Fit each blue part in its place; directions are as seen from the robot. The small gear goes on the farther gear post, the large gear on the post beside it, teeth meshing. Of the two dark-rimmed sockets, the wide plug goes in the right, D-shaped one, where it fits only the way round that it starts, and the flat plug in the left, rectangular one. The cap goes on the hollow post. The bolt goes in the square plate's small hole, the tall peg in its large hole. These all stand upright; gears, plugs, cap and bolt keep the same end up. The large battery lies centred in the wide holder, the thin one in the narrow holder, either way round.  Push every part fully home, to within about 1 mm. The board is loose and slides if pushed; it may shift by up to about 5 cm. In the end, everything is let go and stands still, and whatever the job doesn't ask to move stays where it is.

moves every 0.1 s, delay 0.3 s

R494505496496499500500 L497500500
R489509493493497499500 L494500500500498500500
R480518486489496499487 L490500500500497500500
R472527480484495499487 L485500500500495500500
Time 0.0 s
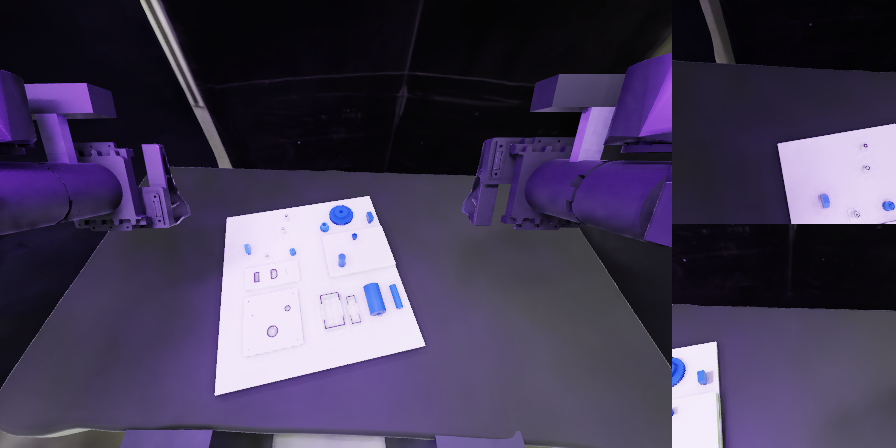C555 R556567312501563577600499500074 L431570312500566575600498502073

R477529480484497499495 L486500499500495500500
R478533478484498499496 L485500499500495500500
R478535476484500498490 L483500499500495500500
R475536475484499498500 L482500499500494500500
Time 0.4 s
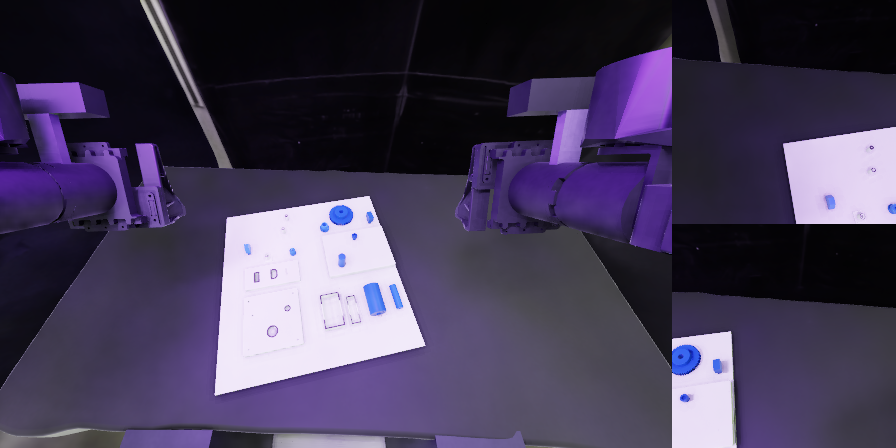C555 R548569309496568573600498507063 L428570312497566575600498505073

R474542472482499498500 L481500498500494500500
R475545471481500497500 L481500498500494500500
R477544471482500497500 L481500498500494500500
R476544471482500497500 L483500497500494500500
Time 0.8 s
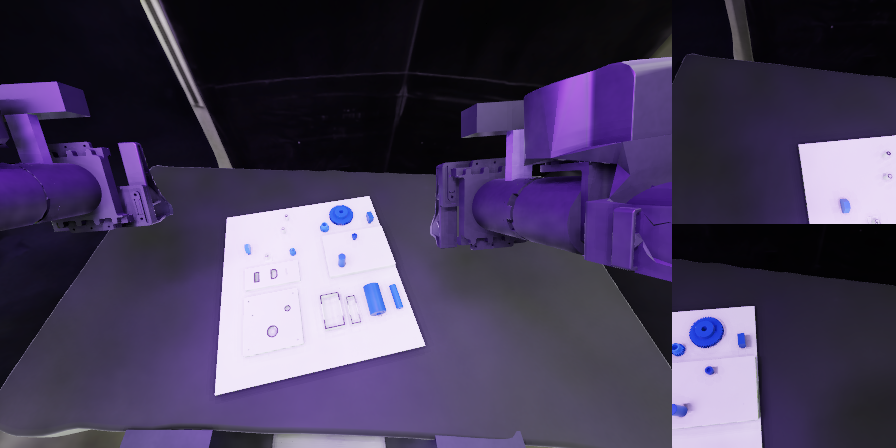C555 R539574304493574567599499512053 L423570311493566575599498511073

R477543471482500497500 L485500498500495500500
R478541472483500497500 L487500498500496500500
R481540474483500496500 L489500498500496500500
R487537477484501496500 L492500499
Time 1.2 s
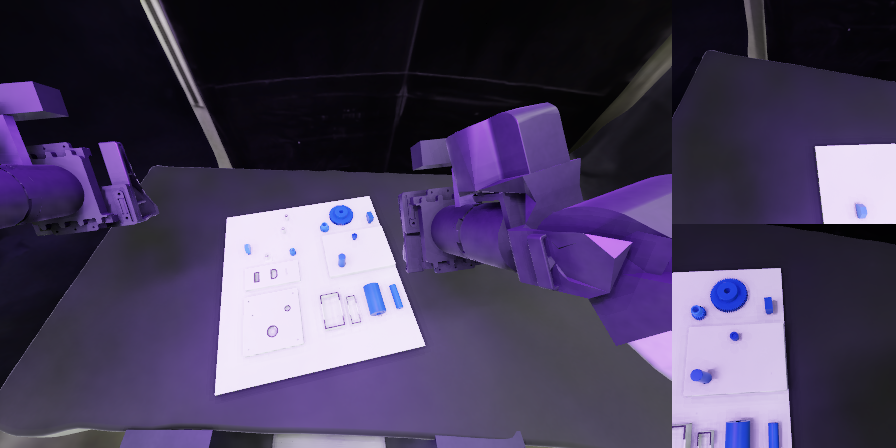C555 R530582298491581557599499516053 L417570311488566574599498517073

R491534480486501496500 L494500499
R494531481487501496500 L495500499
R496527482489500497500 L495500499
R498526485489500497500 L496500499
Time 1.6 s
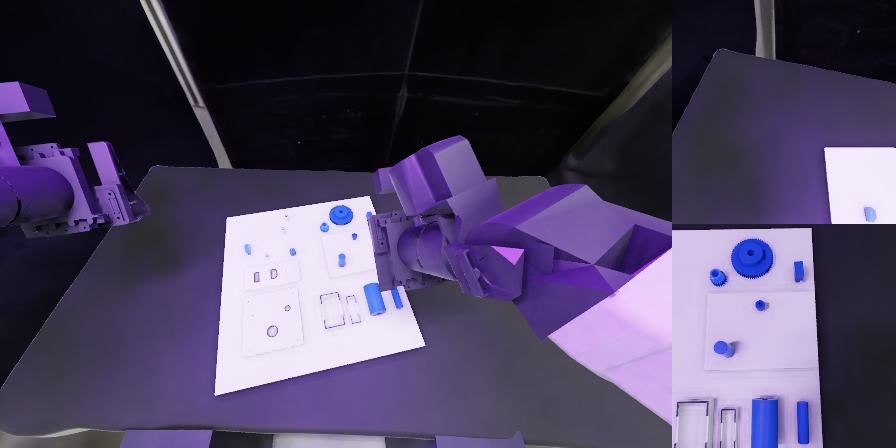C555 R523590293491587548598500519053 L415570310486566574598498520073

R500525486490500497500 L498500500
R500525488490500497500
R500525487490499497500
R500524488490499498500
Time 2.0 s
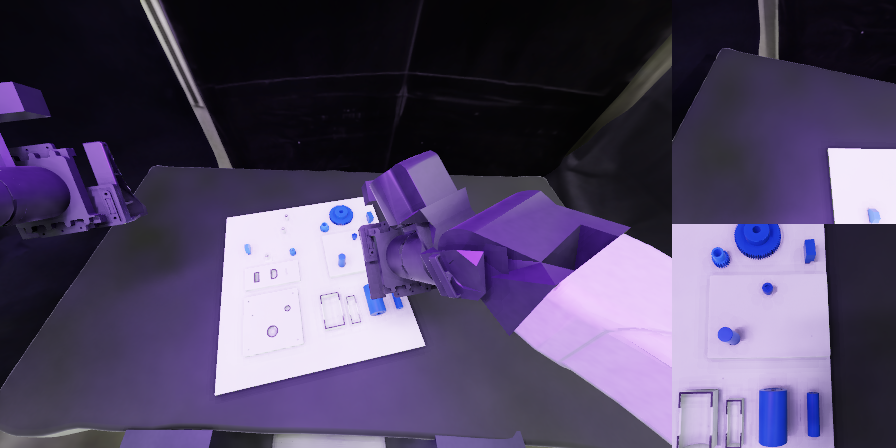C555 R521594292492589544598500519053 L414570310485566574598498521073

R500522488491499498500
R500519489492499498500
R500516490493499498500
R501515491494499498500
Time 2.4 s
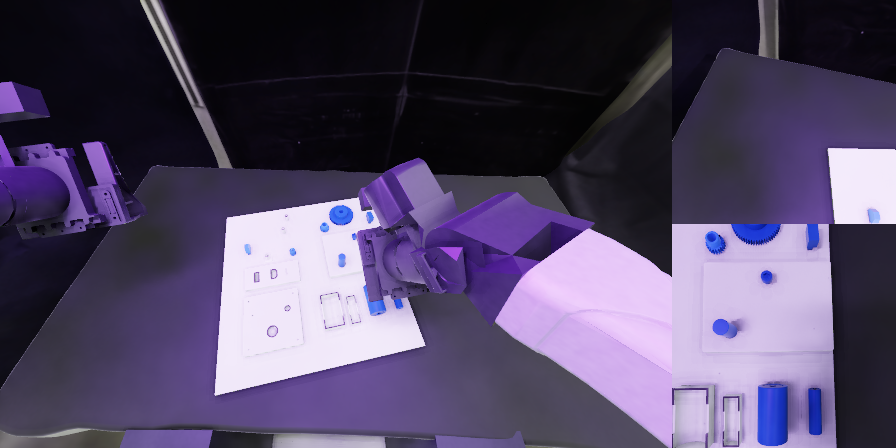C555 R521597291493591540598499520053 L414570310486566574598498521073

R501514491494499499500
R501514491494499499500
R501514491494500498500
R501512492495500498500
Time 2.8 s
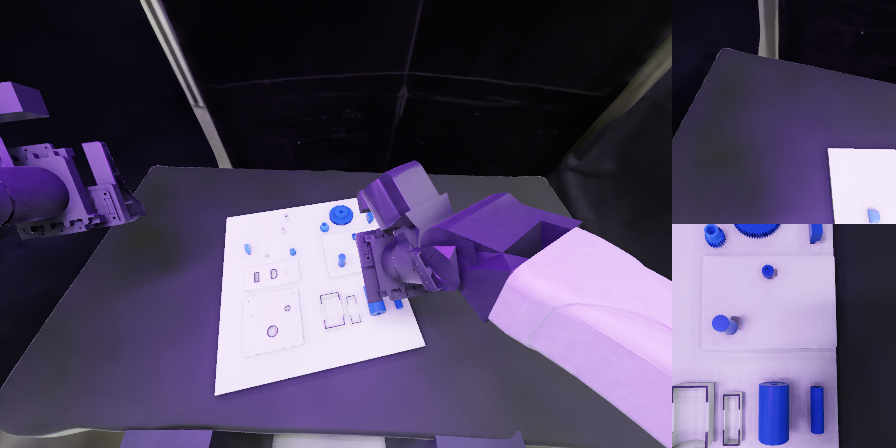C555 R521597291492592539598500520053 L414570310486566574598498521073

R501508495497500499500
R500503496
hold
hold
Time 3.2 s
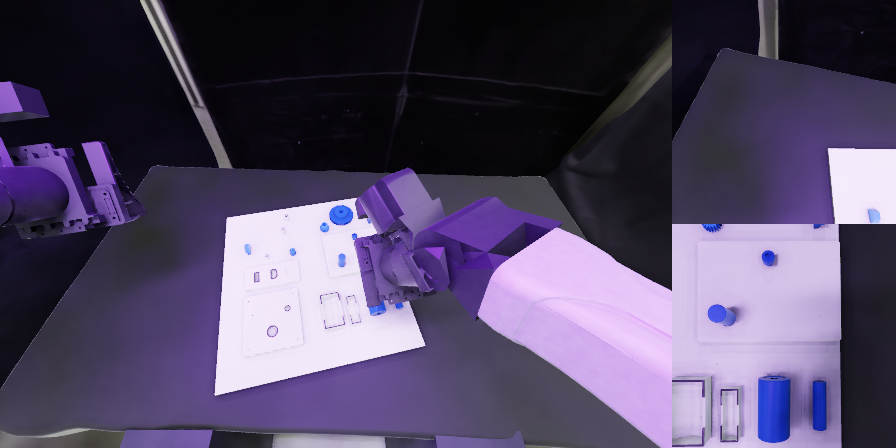C555 R521601289494593535598499521053 L414570310486566574598498521073

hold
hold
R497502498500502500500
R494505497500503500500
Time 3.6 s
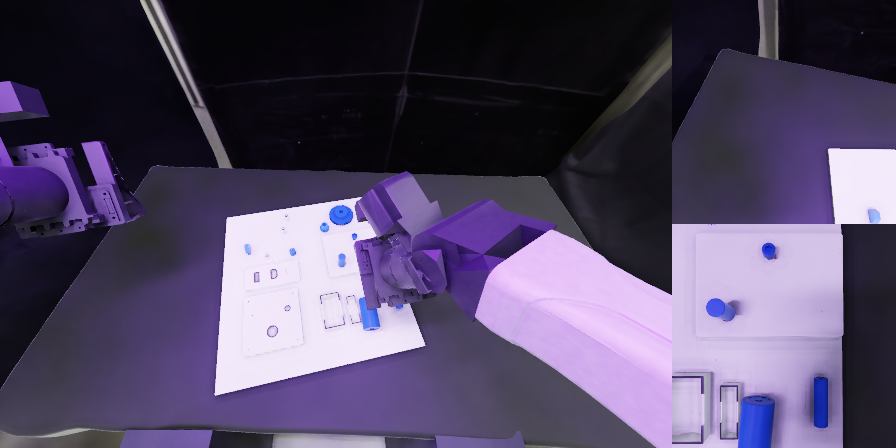C555 R521601289493594534598499521053 L414570310486566574598498521073

R491509495500505500500
R489512495500506500500
R490514498501507500500
R491515500501507500500
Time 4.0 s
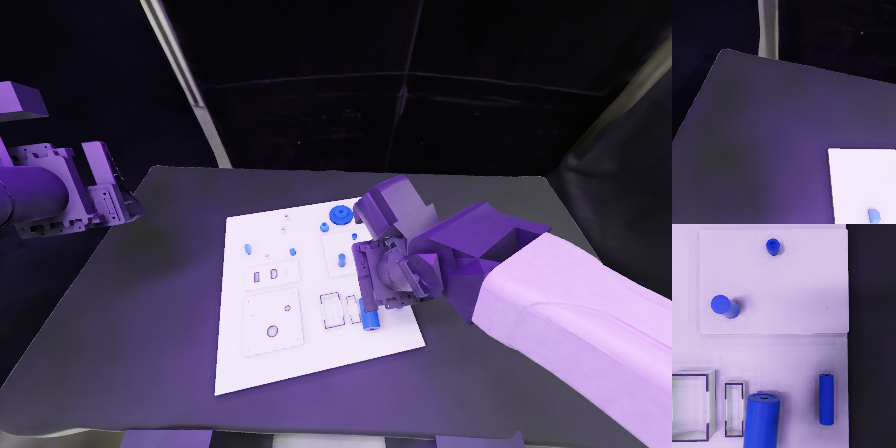C555 R519602287493594533598500519053 L414570310486566574598498521073

R494516503502506500500
R495517506502505500500
R497517508503504499500
R498517509503502499500
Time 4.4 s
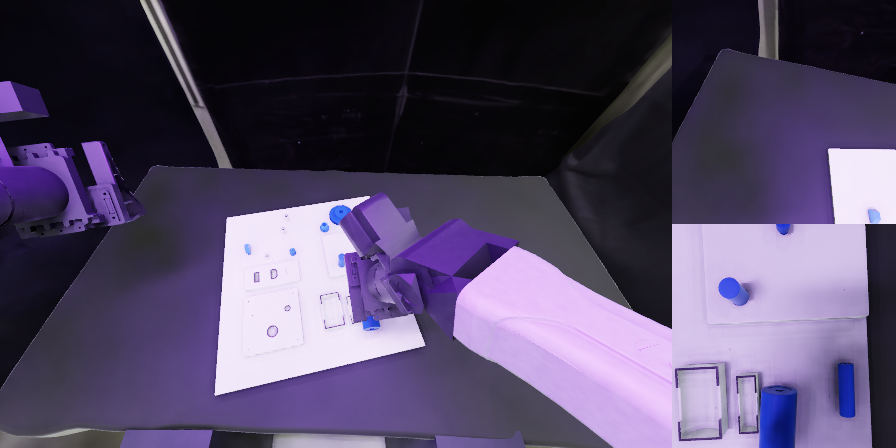C555 R516607284494595532599501515053 L414570310486566574598498521073

R498512509503502500500
R499510509503501500500
R500509509503501500500
R501508508503501500500
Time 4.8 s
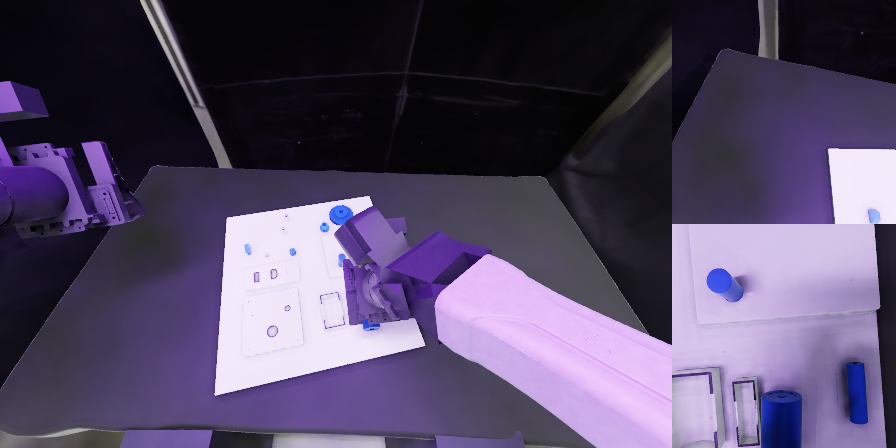C555 R515612284496595531599500513053 L414570310486566574598498521073

R503507507502501499495
R505506508502501499495
R506504508502501499493
R508504507
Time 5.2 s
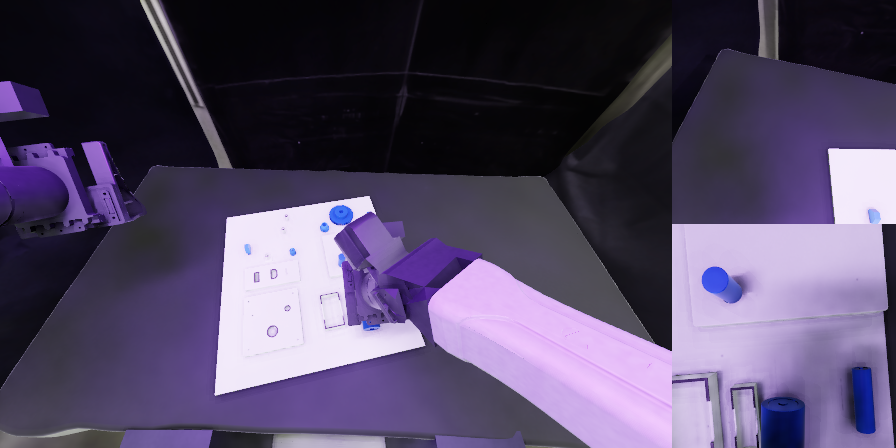C555 R515614284495595532599501513050 L414570310486566574598498521073

R508504508
R507503508
R505504507
R504504507
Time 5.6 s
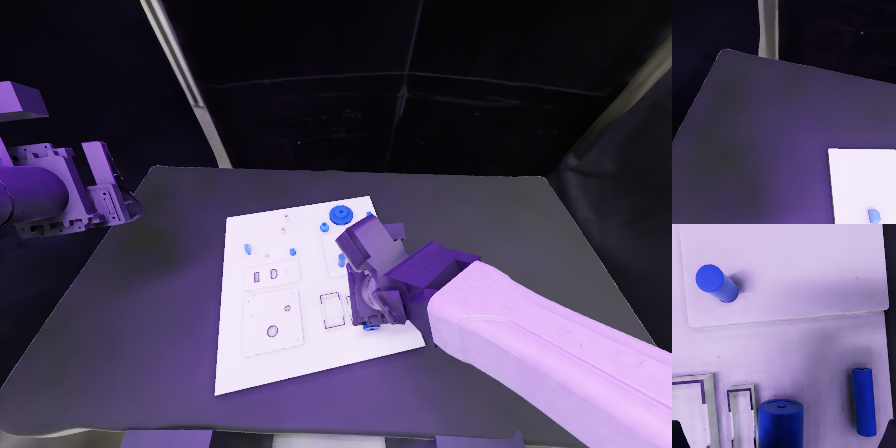C555 R516615284495594532599501512042 L414570310486566574598498521073

R504504506
R504503507
R504502506
R504502506
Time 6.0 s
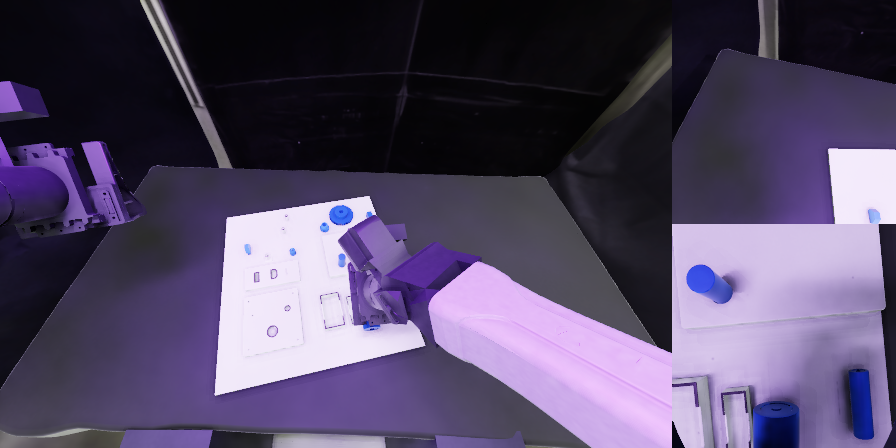C555 R516616285495594533599501512042 L414570310486566574598498521073

R505502506
R504502505
R503501503
R502501502
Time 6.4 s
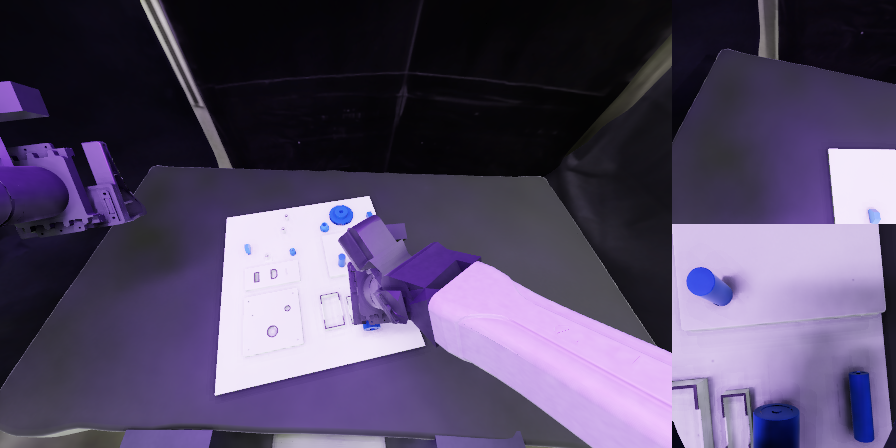C555 R516616286495594533599501512042 L414570310486566574598498521073

hold
hold
hold
hold
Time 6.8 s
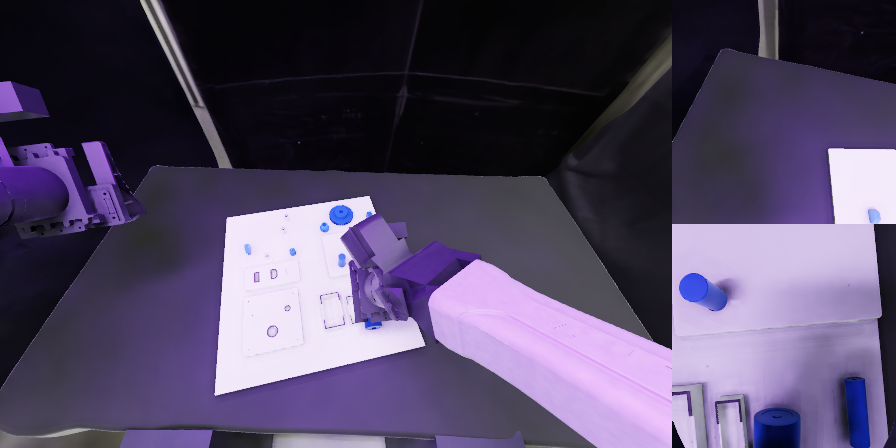C555 R517616286496594534599500512042 L414570310486566574598498521073

hold
R500501499
hold
R500501499500500500460
R499500500500500501460
R499500500500500501470
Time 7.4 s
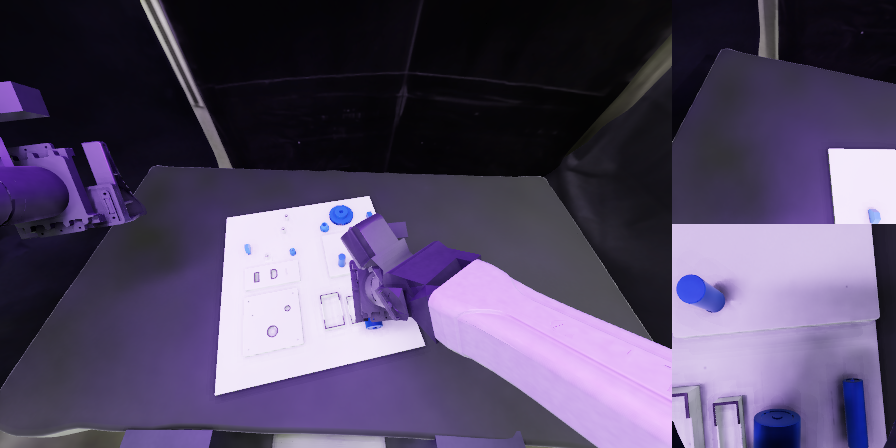C555 R517616286496594534599500512042 L414570310486566574598498521073

R499500500500500501471
R499500500500500501471
R499500500500500501471
R499494500
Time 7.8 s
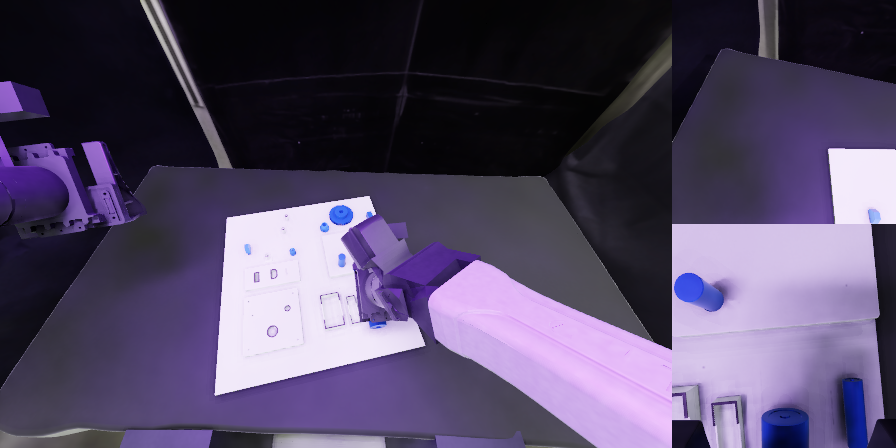C555 R517617286496594534599500512029 L414570310486566574598498521073

R499489500
R499481500
R499473500
R493465501500498501490
R487460502499497501490
R474465501497496501490
R465475499495495500490
R462488494493495499490
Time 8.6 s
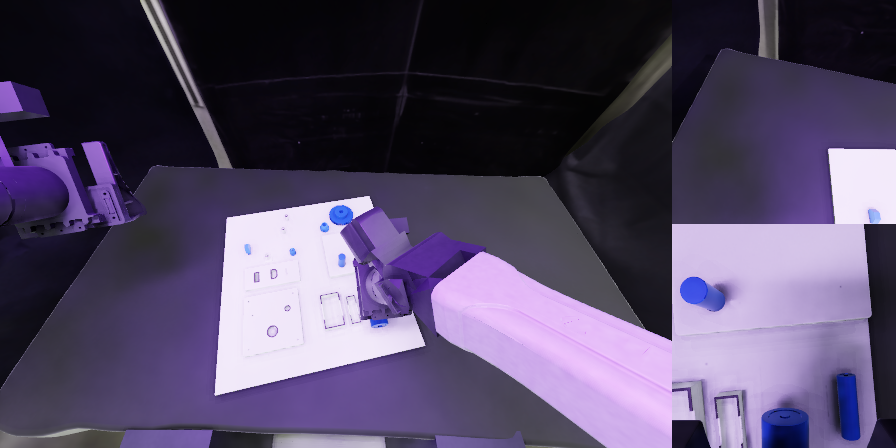C555 R517611287497594533599499512029 L414570310486566574598498521073

R467498491492496498490
R474499491493498498490
R477497494494498499490
R479496496496498500490
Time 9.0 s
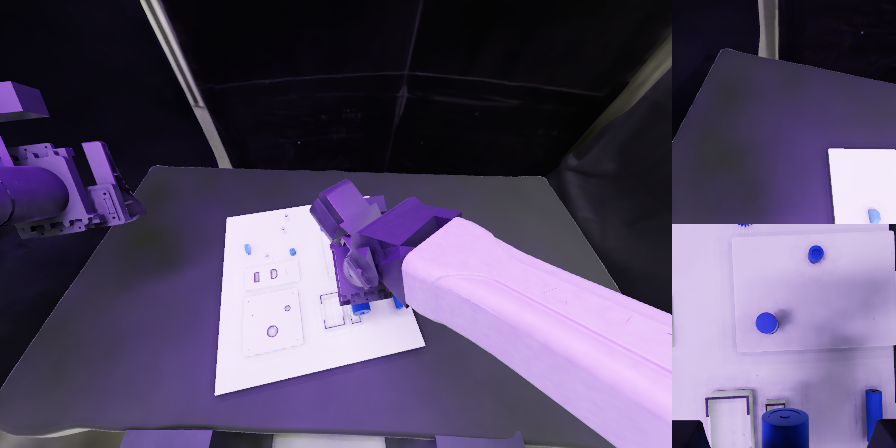C555 R506606289495595529598500518029 L414570310486566574598498521073

R481496496497499501490
R485495496
R488497496498499501490
R489499497
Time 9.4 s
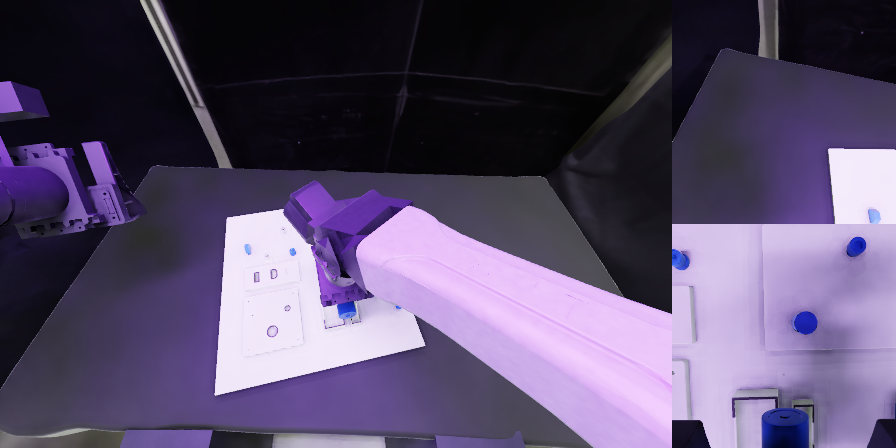C555 R501607289497597525598498519029 L414570310486566574598498521073

R489501497
R489503497
R489502498499499502490
R490500499
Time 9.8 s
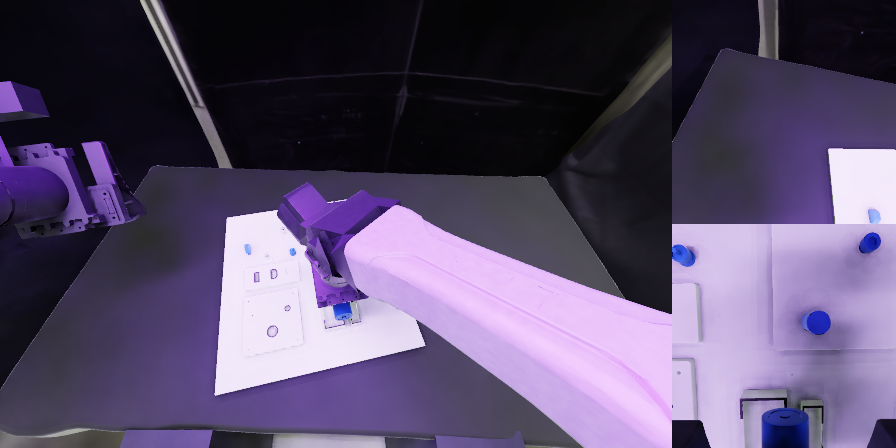C555 R500608288497597524598498520029 L414570310486566574598498521073

R491499498
R492498498
R492497498
R492497499
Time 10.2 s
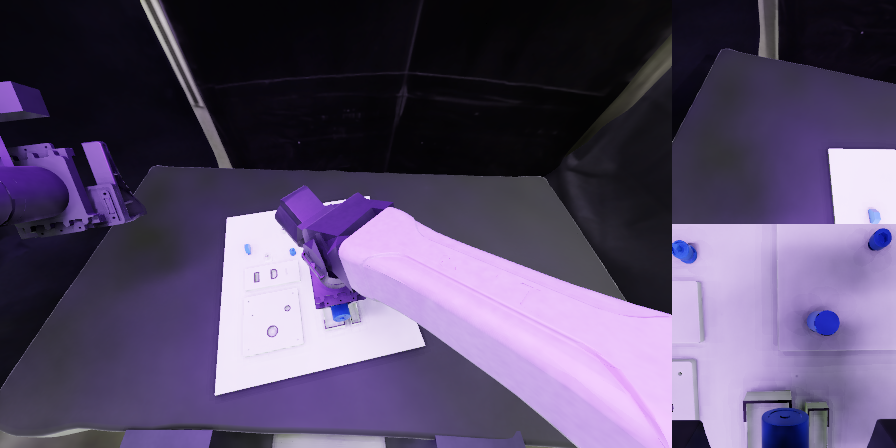C555 R499610288497597523598498520029 L414570310486566574598498521073

R493497499
R494497500
R496497501
R498497501
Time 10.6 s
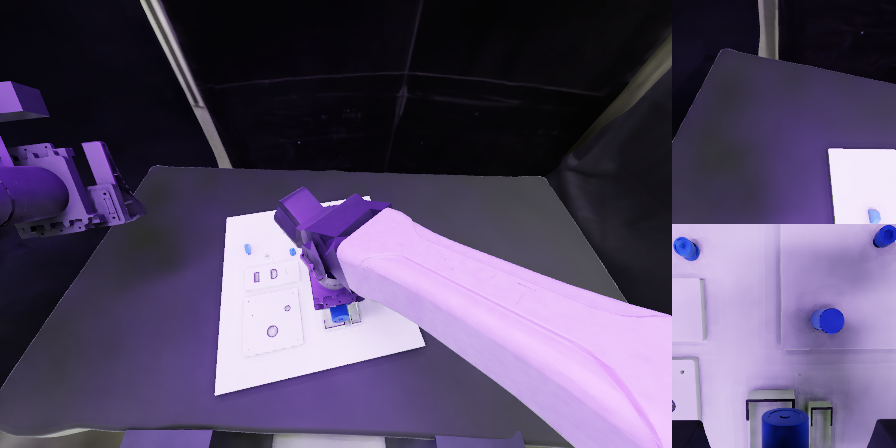C555 R498610287496597522598499521029 L414570310486566574598498521073

hold
hold
hold
hold
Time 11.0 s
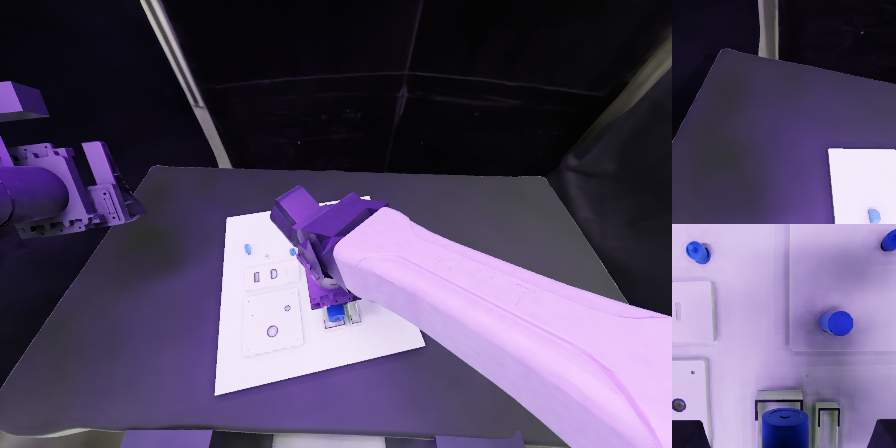C555 R497609288495597523598500520029 L414570310486566574598498521073

R498500499
R496501497
R496501497
R498502497
R500502499
R502502500
R502504500
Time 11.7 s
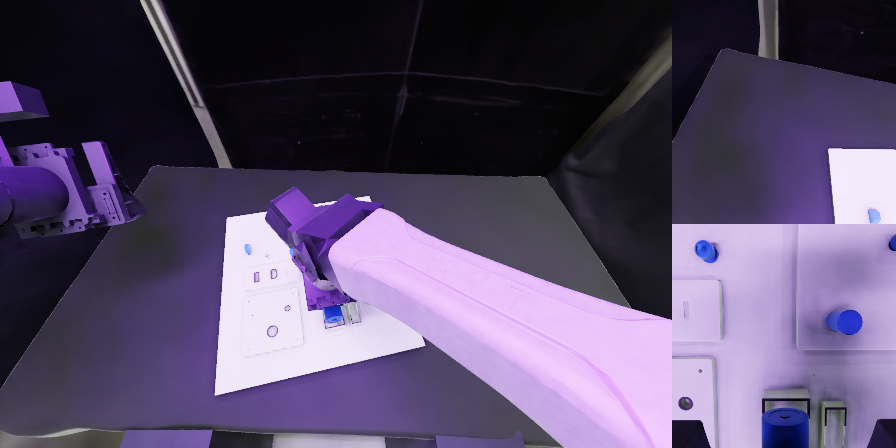C555 R496609287495597523598500521029 L414570310486566574598498521073

R502505500499500499490
R502506500
R502507500498500498490
R502506500
R502504500
R501502502
